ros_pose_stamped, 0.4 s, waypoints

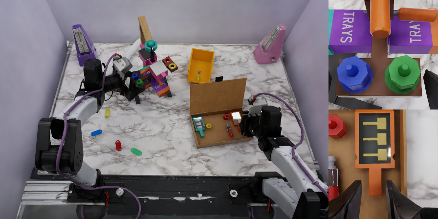R 265 -281 61, 77 13 -62, 16 -99 0, 21. L 394 160 172, 54 -81 -25, -83 -55 0, 83. Camera -175 60 936, 50 -1 -87, 0 -100 1
right_pose: {position: {x: 0.2651, y: -0.2808, z: 0.0606}, orientation: {x: -0.897, y: -0.075, z: -0.435, w: 0.034}}
right_gripper: {position: 0.0211}
left_pose: {position: {x: 0.3944, y: 0.1597, z: 0.1719}, orientation: {x: 0.697, y: -0.372, z: 0.540, w: 0.292}}
left_gripper: {position: 0.0833}

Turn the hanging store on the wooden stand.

right_pose: {position: {x: 0.2655, y: -0.2808, z: 0.0488}, orientation: {x: -0.897, y: -0.075, z: -0.434, w: 0.034}}
right_gripper: {position: 0.0198}
left_gripper: {position: 0.0577}
